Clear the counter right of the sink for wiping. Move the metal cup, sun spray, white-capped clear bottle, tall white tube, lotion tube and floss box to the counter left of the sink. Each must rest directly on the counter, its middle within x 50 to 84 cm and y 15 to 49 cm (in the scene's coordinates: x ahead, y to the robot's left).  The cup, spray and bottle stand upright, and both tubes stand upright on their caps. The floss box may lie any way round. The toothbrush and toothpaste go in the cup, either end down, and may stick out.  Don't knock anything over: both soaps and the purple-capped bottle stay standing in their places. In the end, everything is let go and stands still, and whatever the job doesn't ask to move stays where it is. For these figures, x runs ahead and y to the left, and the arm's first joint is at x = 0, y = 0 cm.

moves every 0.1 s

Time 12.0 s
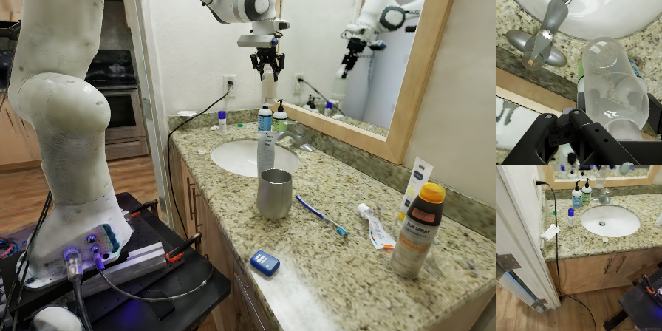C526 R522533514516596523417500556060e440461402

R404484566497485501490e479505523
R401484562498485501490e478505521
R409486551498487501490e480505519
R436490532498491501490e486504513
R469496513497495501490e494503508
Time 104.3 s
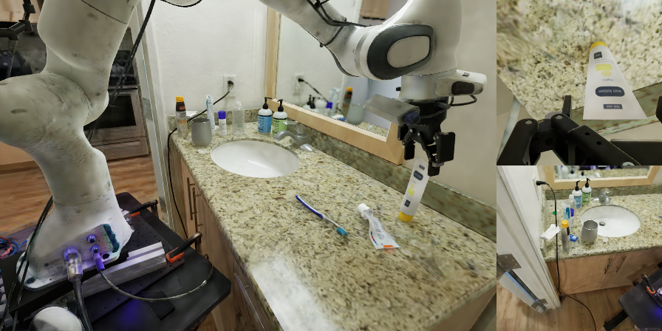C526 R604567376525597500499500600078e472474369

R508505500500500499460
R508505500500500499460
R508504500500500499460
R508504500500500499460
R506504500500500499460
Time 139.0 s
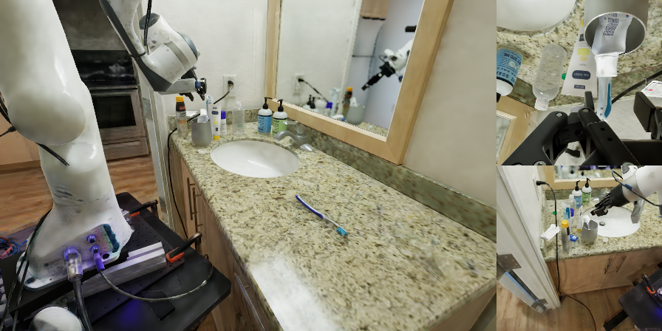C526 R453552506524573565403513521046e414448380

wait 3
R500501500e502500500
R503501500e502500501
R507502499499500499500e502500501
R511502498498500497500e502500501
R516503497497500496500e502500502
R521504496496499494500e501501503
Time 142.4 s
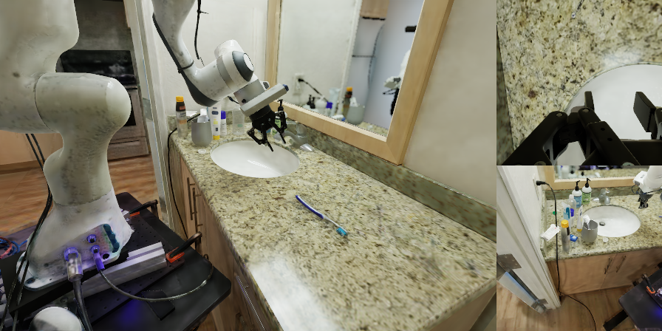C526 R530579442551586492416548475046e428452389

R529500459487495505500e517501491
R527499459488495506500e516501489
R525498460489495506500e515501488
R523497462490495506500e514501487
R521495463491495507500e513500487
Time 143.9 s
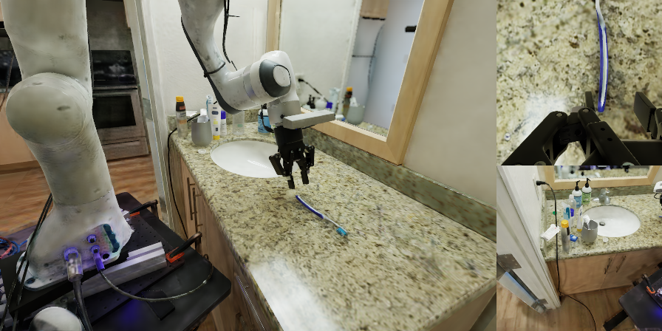C526 R539589394522591466412504453046e443454378

R513485486498497502500e500499491
R513485489499498502500e499498492
R513485492499498501500e498498494
R513485494e498498495
R513485497e497498496
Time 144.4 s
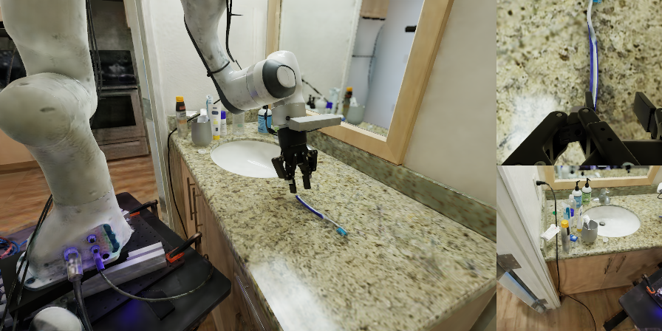C526 R539590389518592465413499451046e444454376

R513484500e496498497
R513484501
R513484502
R513484502
R513484502
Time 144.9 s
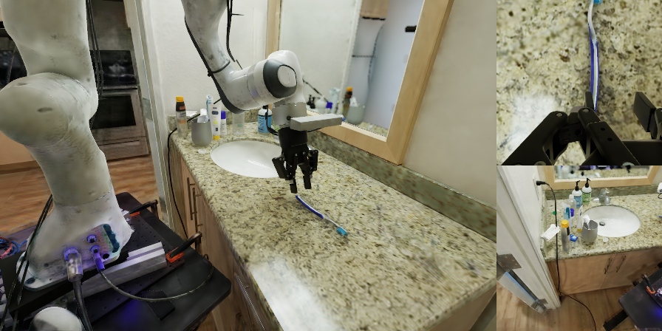C526 R540589389519592465413499451046e444454376

R511485501
R507489500
R502492499
R499495499
R498498499
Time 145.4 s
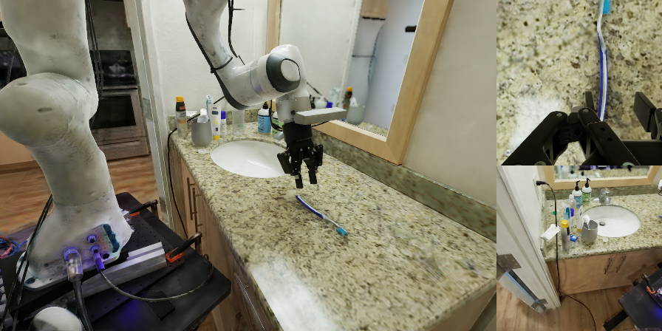C526 R543586389521591465413500450046e444454375

R497499499
R497501499
R497501499
R497501499
R498501500
hold
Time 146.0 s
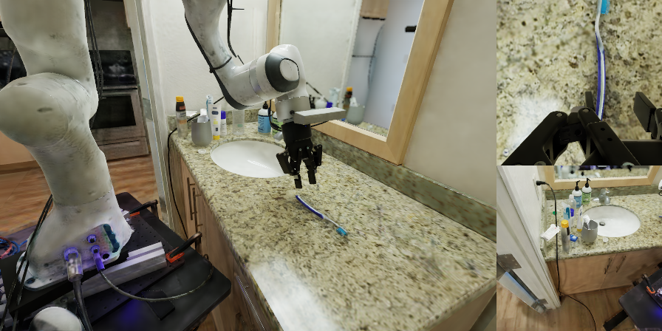C526 R542586389520591465413500450046e443454375

hold
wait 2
R503515501500501500493
R504530501500503500493
R506538501500504500495
R508540502501503499500
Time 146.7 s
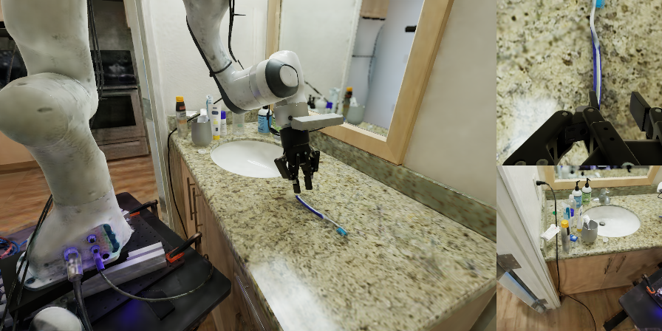C526 R541589389519591464413498451038e445455376

R510538503
R513529503
R513522502501502498500
R514515502501502498500
R514511502501502497500
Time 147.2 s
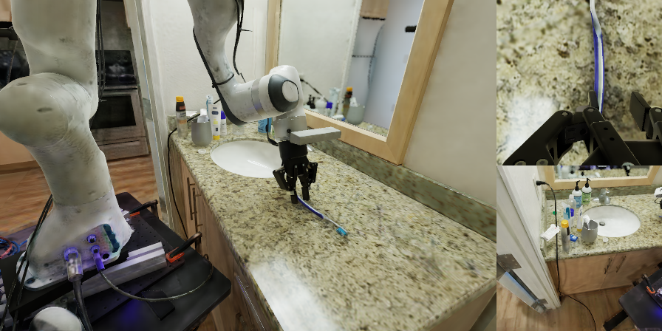C526 R540598389517592464412497452038e451458377

R513509502501501497461
R512509502501501497461
R512508502501501497465
R511508501501501498475
R509508501500501498485
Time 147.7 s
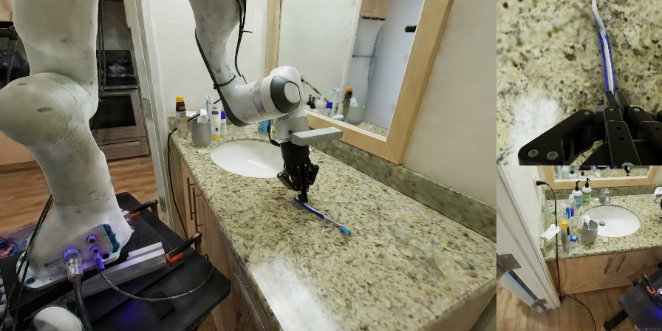C526 R542598389519591464412499452007e452458378

R500500500500500500500
R500500500500500500507
R500499500500500500507
R500499500500500500505
hold
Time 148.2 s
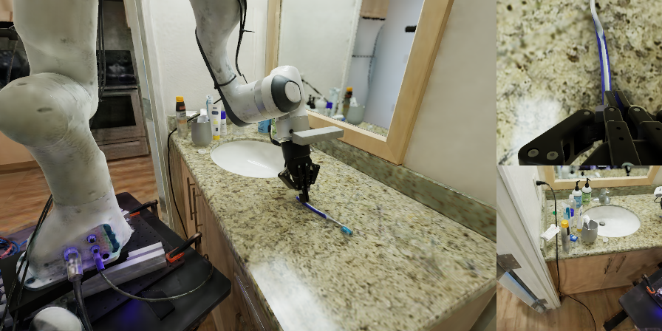C526 R543598389519591464412500452007e452458378

hold
R499500500500500500525
R499500500500500500525
R499500500500500500522
R499500500500500500512
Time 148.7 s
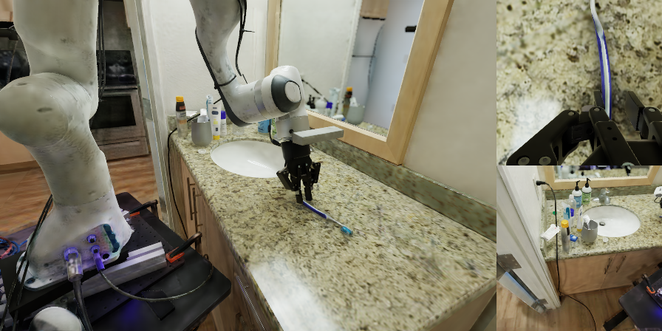C526 R543598389519591464412500452029e452458378

hold
hold
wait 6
R501503500500496500500
R502506499500492500500
R503507499501492500500
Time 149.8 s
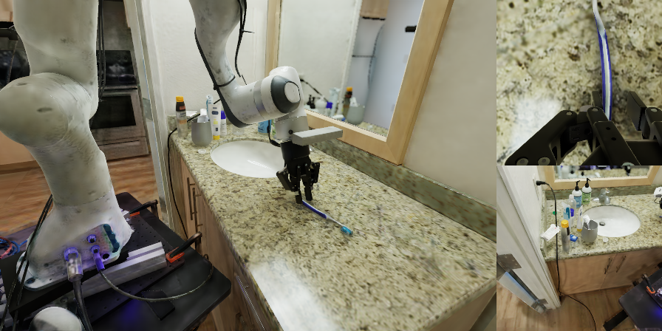C526 R542598389521591464414500450032e452458378

R503507498501494501500
R503506498501496501500
R504505498
R503504499500498501468
R503503499500498501468
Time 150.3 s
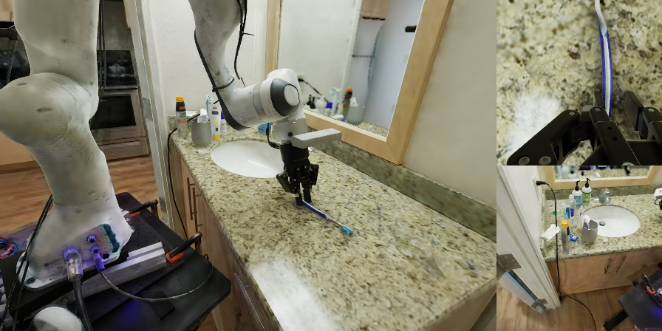C526 R542600389521591465415500448023e452458377

R503502499500498501471
R504502499500498501481
R504502499500498500491
R504502500500499500491
R503502500500499500491
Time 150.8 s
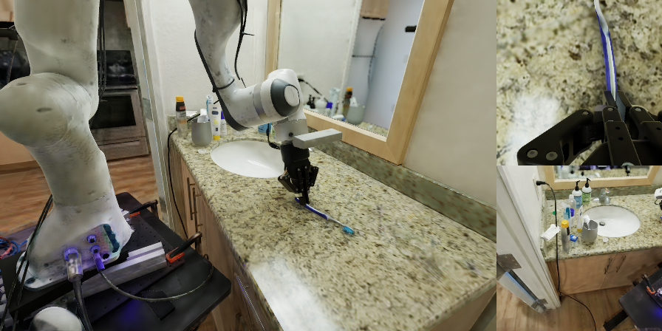C526 R543600389522591466415500447009e452458377

R502502500
R502502501
R501502501
R501502501
R500495500
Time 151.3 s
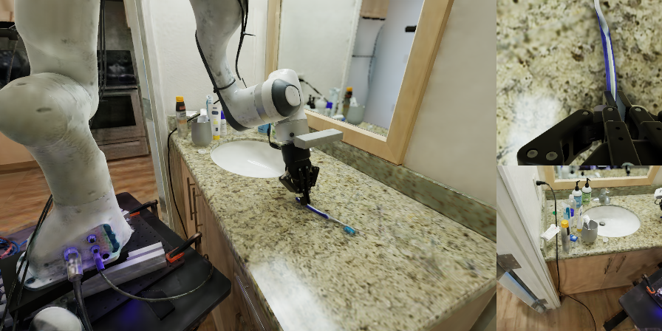C526 R543600389522591466416500446009e453459377

R500488500
R499475500
R499462500
R497464500
R493470499
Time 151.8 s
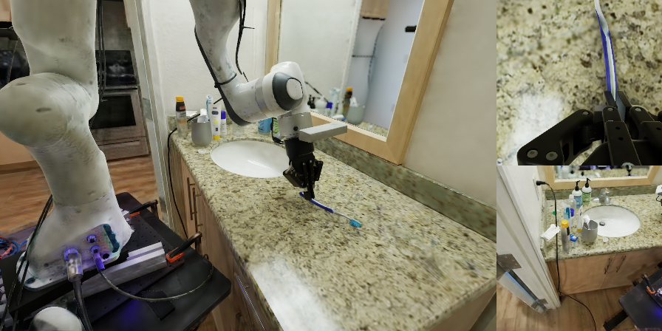C526 R546595389524591467417502445009e451457377

R490479499
R487486499499502502491
R486489499499502503491
R486490499499503503491
R488490499
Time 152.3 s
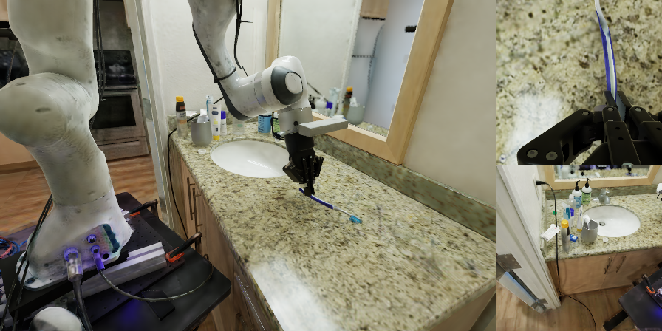C526 R545592389522592466416500446009e449456376

R492492499
R495495498
R498498498
hold
R501502500
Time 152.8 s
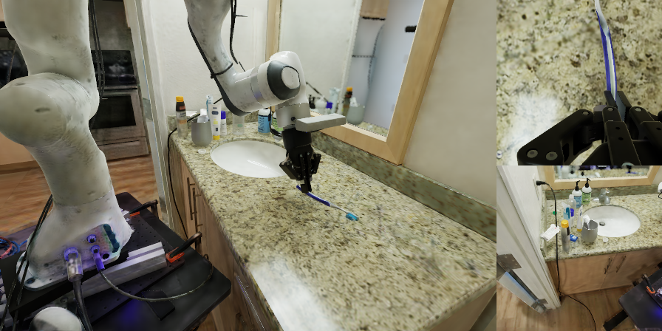C526 R543590388521592466415499447009e446455375

R502502501
R502502502
R502502502
R502502501
R502502501
R502502501
R502502501
R502502501
R502501501
R502501501
R503500501
R503500501
R502500501
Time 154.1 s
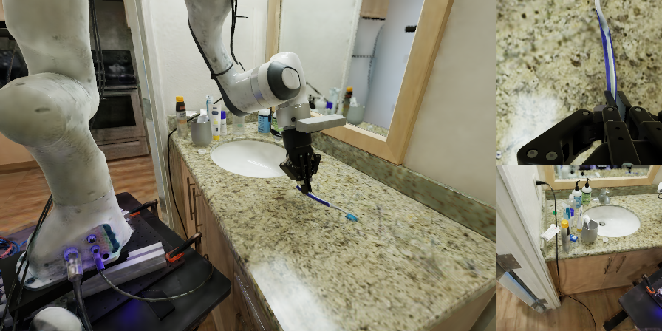C526 R543590389521592466415499447009e446455376

hold
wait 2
R500499502e500500500
R501498505500500501491e500500502
R501495511500501503491e502501505
R500493518499502506491e503503508
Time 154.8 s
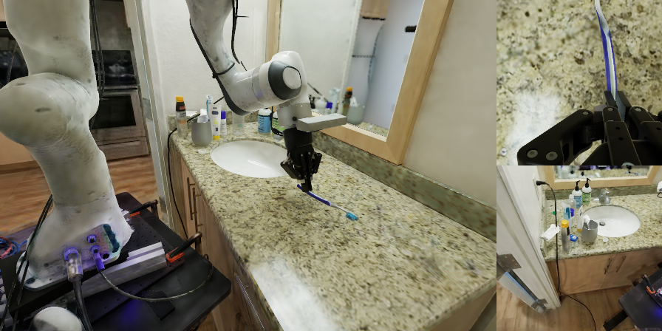C526 R543590390520592467415499448009e447455376

R498490527499502509491e505504512
R494487538499501512491e506506516
R488486549500501515491e507507519
R480484561502500519491e508509523
R470482574505498523491e508510525
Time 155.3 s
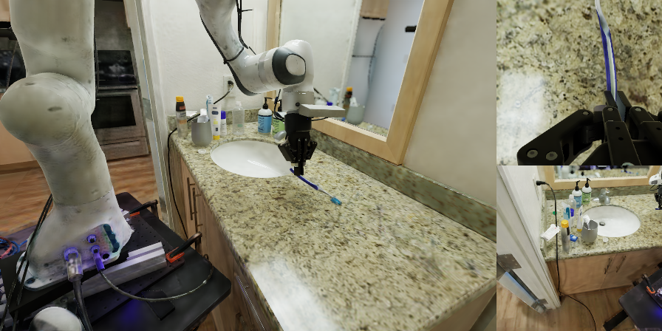C526 R539585408503595469415486449009e448457382

R459479586508495526491e508511528
R448475596510492529491e507513529
R437470604513489531491e506514531
R426463610516486533491e505514532
R416455613519483534491e504515533
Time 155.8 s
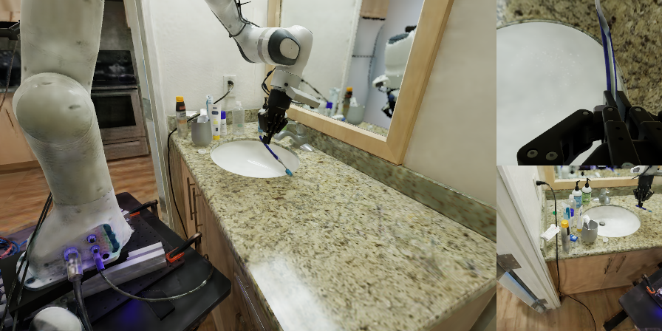C526 R515574447469594486430467436009e449460392

R441466577513487524491e504512524
R437460574515485524491e502512524
R427452574518482527491e501513525
R411438581522478531491e499514527
R405430579523475531491e497515529
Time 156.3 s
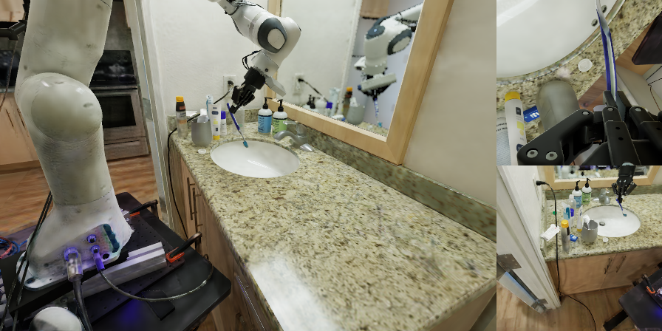C526 R484555481439579500459468415009e448464400

R407427569522474528491e496515529
R415430555521475526491e496514527
R427437540519477523491e497514524
R441446528516480520491e498512520
R457459517513484515491e499511516
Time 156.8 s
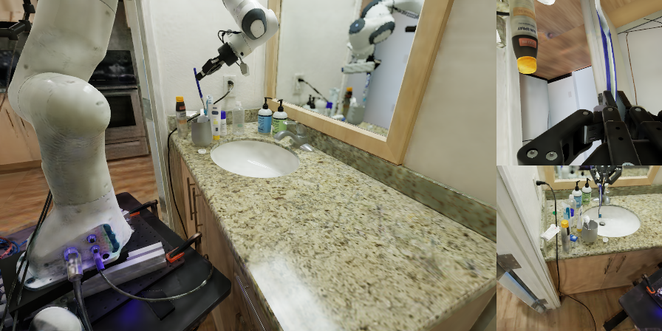C526 R454531502419558499491485402009e445467408

R474473508508489510491e500509512
R488487501504493506491e501506508
R497495497501496503491
R501499496499498502491
R501500495
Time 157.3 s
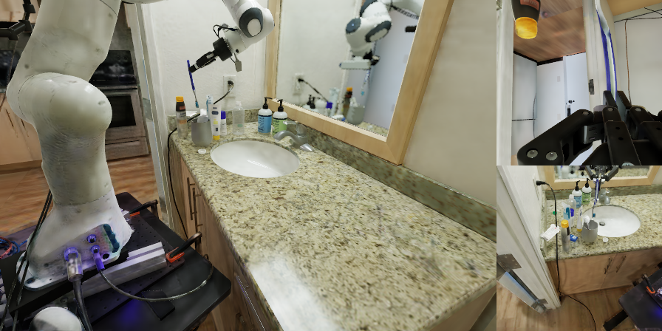C526 R447524505414551496500494400009e445468410

R501500495
R501500494
R501500496
R500500498
R499501499
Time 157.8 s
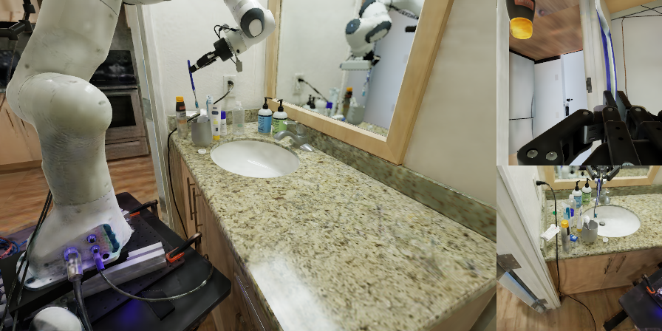C526 R447524504414550495501492400009e445469411

hold
hold
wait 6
R501515500
R503530500
R503539501
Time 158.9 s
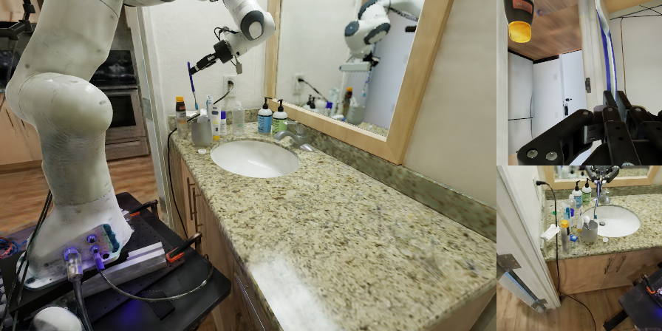C526 R447527504413550494502491400009e445470412

R503549501
R502553501
R501551500501500497491
R500552499501500496491
R500552499501500496491
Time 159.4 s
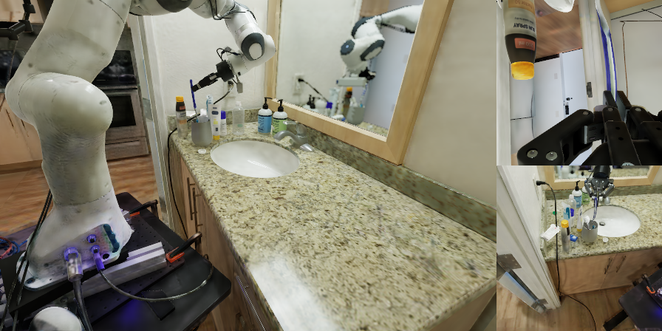C526 R448543505412548494502491400009e447474415

R500549498501499496491
R500543498501499496491
R501537498501499496491
R501528498501500495491
R501521498501500495491
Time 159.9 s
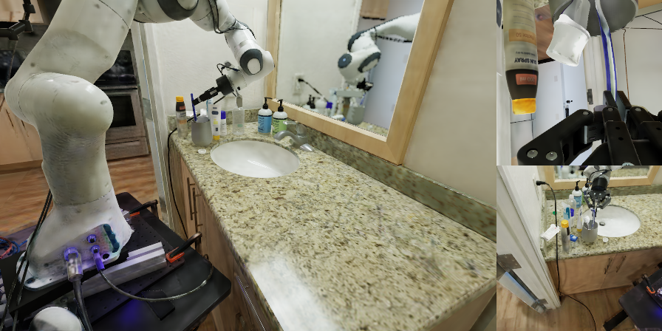C526 R447556505412548494502491400009e449477418

R501514497501500495518
R501510497501499496518
R501508497501499496517
R501508497501499496508
R501508497501499496500
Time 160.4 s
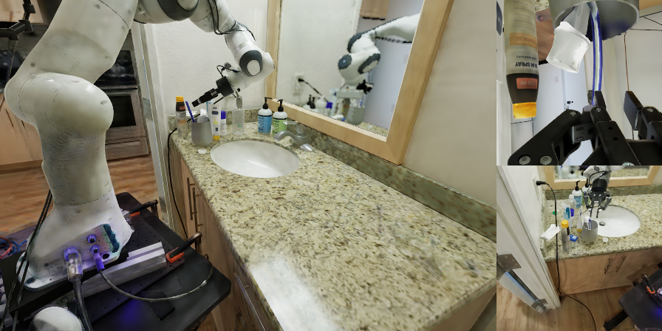C526 R448557505412548494502491400027e449477418

R501508497501499496500
R501507497501500496500
R500504498
R499500498
R499497498
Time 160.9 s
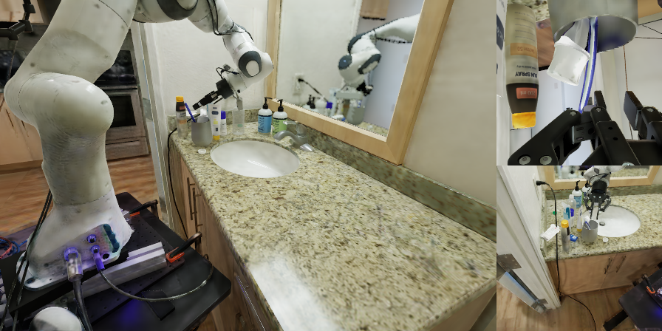C526 R448560504414551494502492400027e448477418

R499496498
R506493499
R513491500
R527483502
R540476504
